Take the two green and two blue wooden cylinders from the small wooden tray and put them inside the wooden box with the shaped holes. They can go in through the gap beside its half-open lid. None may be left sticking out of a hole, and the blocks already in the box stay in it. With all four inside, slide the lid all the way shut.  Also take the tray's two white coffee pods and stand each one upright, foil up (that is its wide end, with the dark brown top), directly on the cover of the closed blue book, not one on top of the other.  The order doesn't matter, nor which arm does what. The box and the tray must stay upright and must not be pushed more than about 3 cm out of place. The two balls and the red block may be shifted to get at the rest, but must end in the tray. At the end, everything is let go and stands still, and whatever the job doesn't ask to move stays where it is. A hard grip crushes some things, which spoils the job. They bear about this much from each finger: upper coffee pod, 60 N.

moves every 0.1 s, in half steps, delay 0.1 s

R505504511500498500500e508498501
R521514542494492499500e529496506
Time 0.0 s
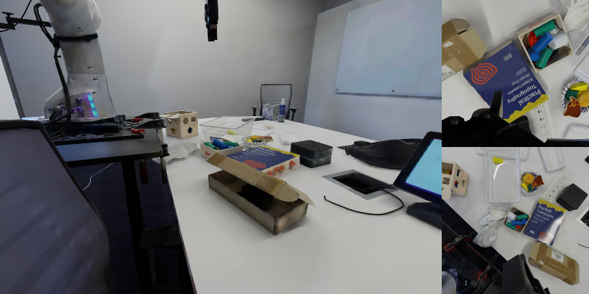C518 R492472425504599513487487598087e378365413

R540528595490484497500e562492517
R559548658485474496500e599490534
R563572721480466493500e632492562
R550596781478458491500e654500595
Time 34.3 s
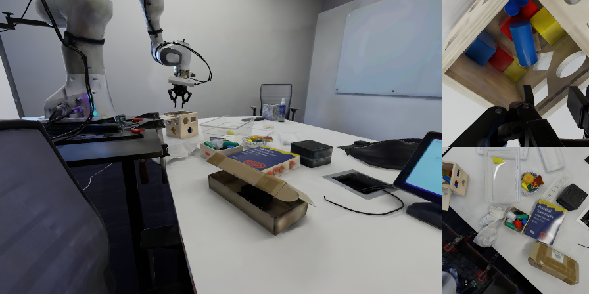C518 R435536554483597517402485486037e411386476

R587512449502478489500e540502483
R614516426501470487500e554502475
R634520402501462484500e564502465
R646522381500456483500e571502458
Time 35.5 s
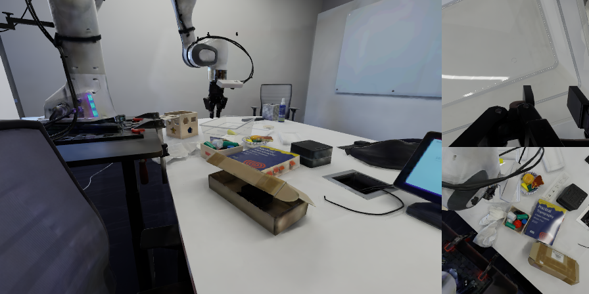C518 R493542495494600505428499430037e438386453

R554518341500442490500e536502417
R537516358501448492500e528502423
R524516378502452493500e520502433
R515512402502460493500e516502444
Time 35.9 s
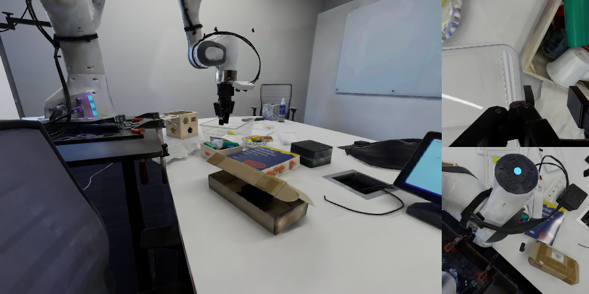C518 R503544468495600502449499414037e444386440

R508510430502468493500e511502457
R503508460504476495500e507502472
R499506488504484495500e503502488
R498504504504490495500
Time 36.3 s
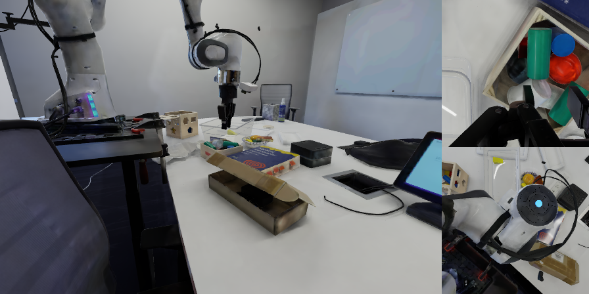C518 R505545455496600501462499408037e446387432

R498504511504492495500
R497504510502494496500
R498504507502494496500
R499504506502496496500
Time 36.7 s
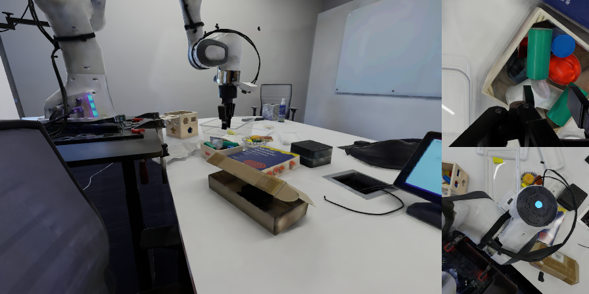C518 R504545455496600501464499407037e446387432

R499504506
R498504504
R500502503
hold
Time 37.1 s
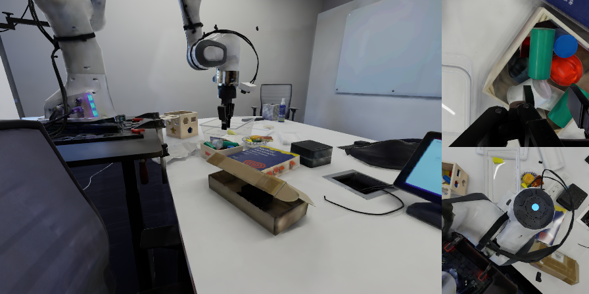C518 R504546456498600502465501406037e446387432

hold
hold
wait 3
R508528497502504499500
R512552496502506496500
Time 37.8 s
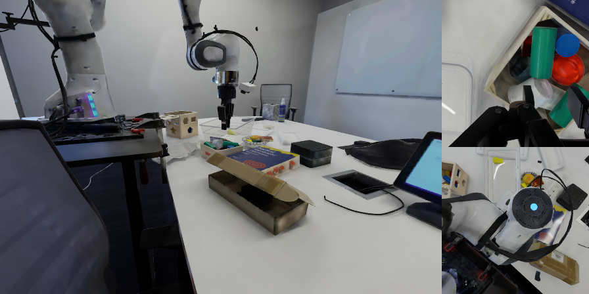C518 R504546456498600502466501406037e446387432

R512552496502506496500
R512560499500506497500
R514558502500506497500
R515544504
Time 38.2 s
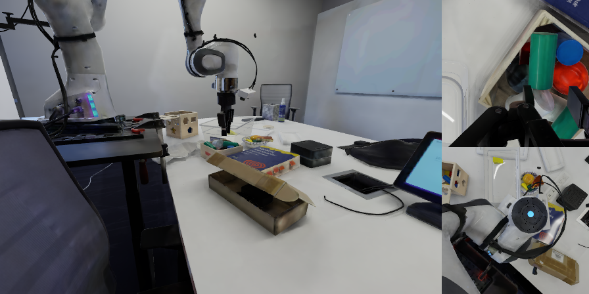C518 R505553455500600503464503407037e450391433

R514542505
R511538505
R510532503
R508530504
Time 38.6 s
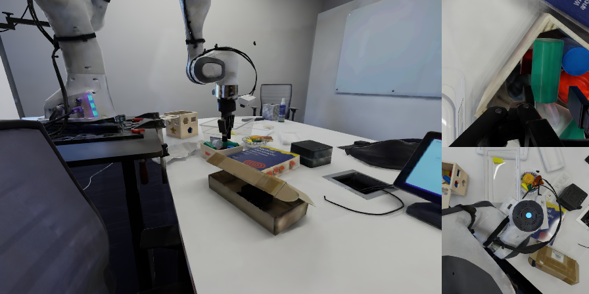C518 R505559455501600503464503407037e454396434

R507526502
R505524504
R505518504
R505518504
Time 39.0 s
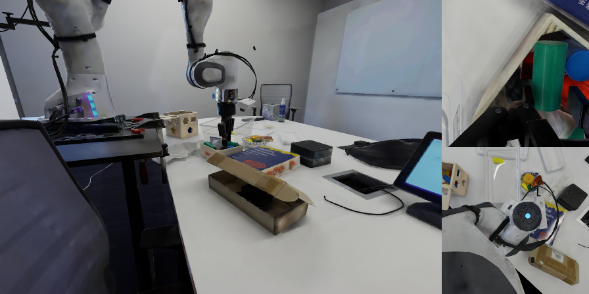C518 R505562455501600503464503407037e456399435

R505518504
R505518504
R505514504
R507508502
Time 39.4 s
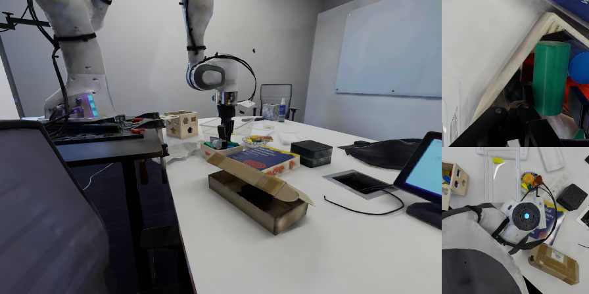C518 R505564455501600503464503407037e457401435

R507504502
R507502502
R504502502
hold
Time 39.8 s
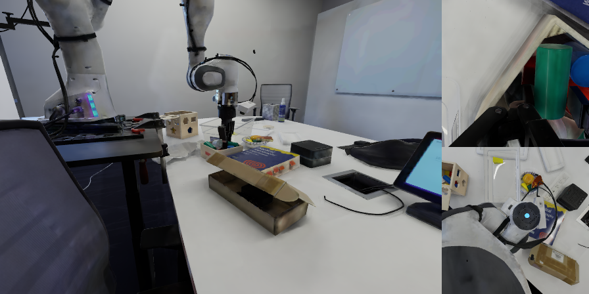C518 R506565455501600503463503407037e457401436

hold
hold
hold
hold
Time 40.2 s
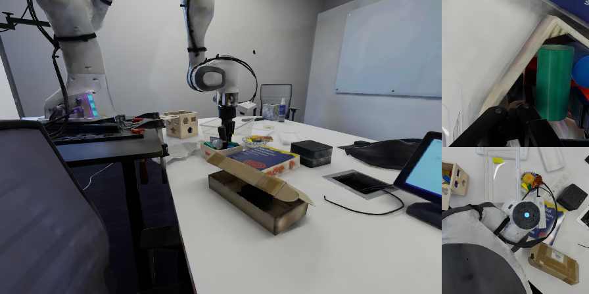C518 R506565456501600503462503408037e457402436

hold
R499500498500498500462
R499500498500498500462
R499500498500500500465
R500500500500500500471
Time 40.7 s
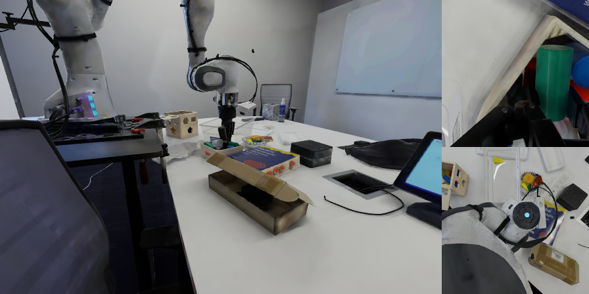C518 R506565455501600503462503407029e457401436

R500500500500500500471
R500500500500500500471
R496490498
R492480496
R491462494
R488444494
R488424494
R488408494
R490380497
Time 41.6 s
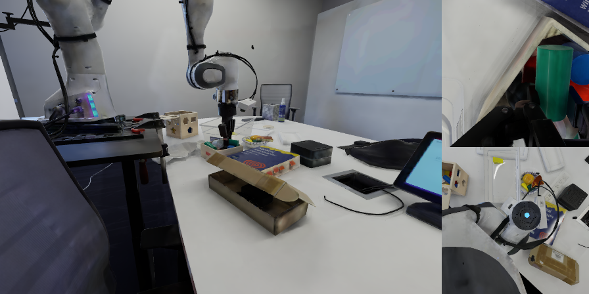C518 R507560455503600503463503407029e454397435

R491356502
R486382501
R480416497
R472454496
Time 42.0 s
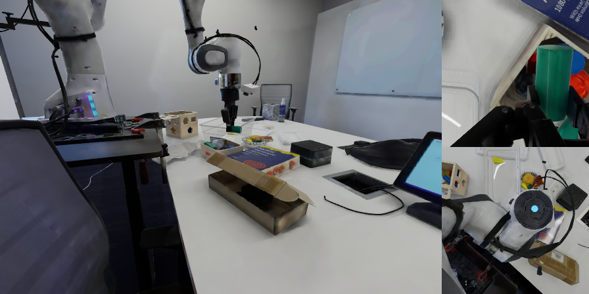C518 R509546456503600502463503407029e448389433

R473478497502500506490
R474486499502500506490
R480486500
R487484499
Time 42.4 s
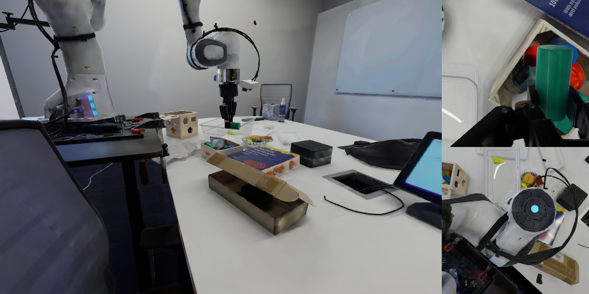C518 R507544456502600502463503407029e445386432

R492486499
R496488501
R497494500
hold
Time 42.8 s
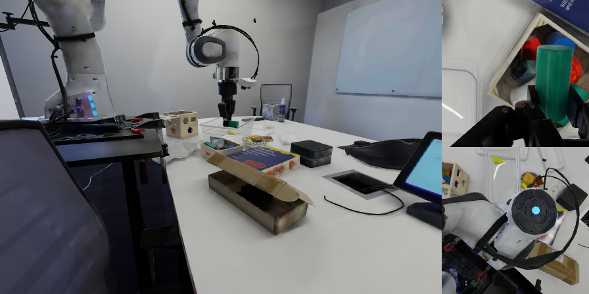C518 R506542455501600503462503407029e443384431

hold
R503504500
R503504500
R503504500
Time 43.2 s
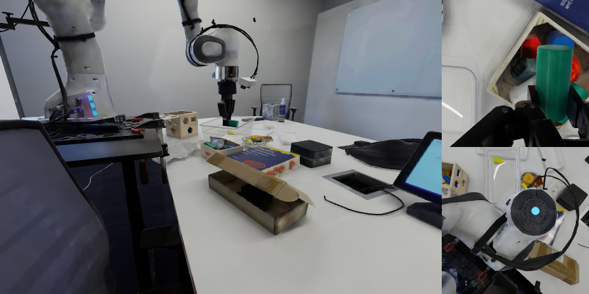C518 R505542455500600503463503407029e443384431

R503504500
R503504500
R503504500
R503504500
R503504500
R503504500
R503504500
R503504500
R503504500
R503504500
R503502500
R506502501
R506502501
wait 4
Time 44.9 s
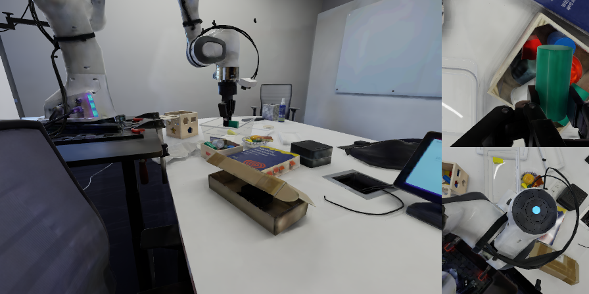C518 R506542456500600503463503407029e444384431

hold
R498498501e498498501
R497498510500504500490e499498506
R497498522500508500490e497500512
R494496539500512500490e495500521
R491496559498516501490e495500531
R486496575498520501490e492500540
R481496586497526502490e490500547
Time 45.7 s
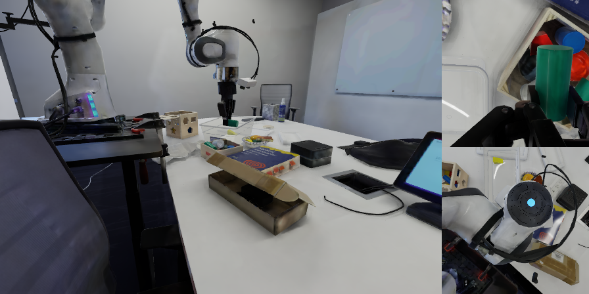C518 R505542460501600503459503409029e443385434

R477496594497528502490e489502553
R472496600495532504490e485502558
R466494606495534504490e482502560
R460494611495538504490e477502564
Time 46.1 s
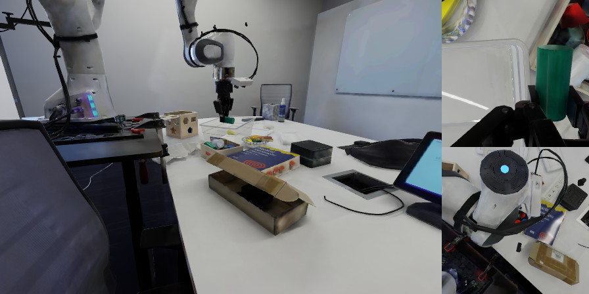C518 R502541475501600503447503415029e442385441

R454494616494540502490e474502566
R448494618494540502490e470502567
R440494621494542502490e465502568
R434492620493542500490e462504567
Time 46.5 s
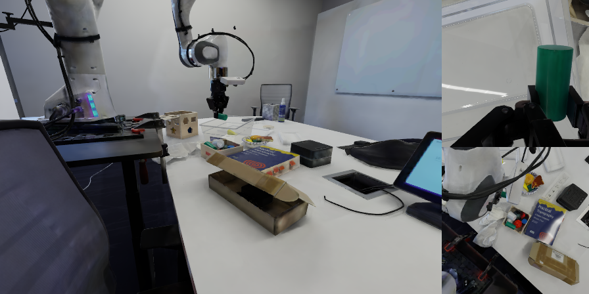C518 R494540494500600502433502426029e438385450

R427492620493544500490e458504568
R422492620493544500490e454504566
R416492616494544499490e452504563
R413492611494544499490e449504559
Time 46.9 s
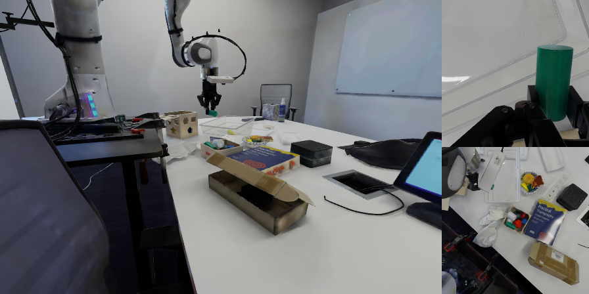C518 R483539514500600500419500441029e432385460

R410492603493544498490e447504556
R407492596493542498490e446504552
R406490591495540496490e446502547
R407492583495538496490e446502542
